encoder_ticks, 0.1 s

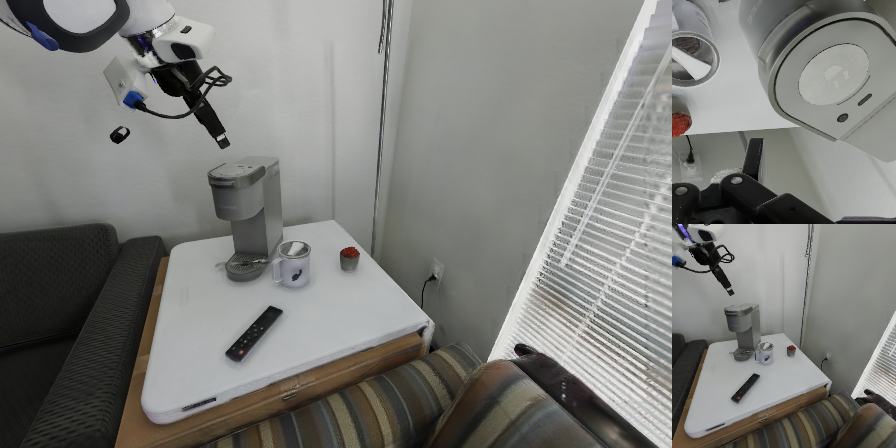R joints 57 18 -45 -111 28 155 16, 707 174 396, 51 14 -85, 29 90 32, 89. Camera 338 -370 500, 76 48 -45, 55 -83 3
2691,2249,1539,783,2367,3808,2234,89

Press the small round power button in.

2688,2255,1540,789,2368,3804,2234,88
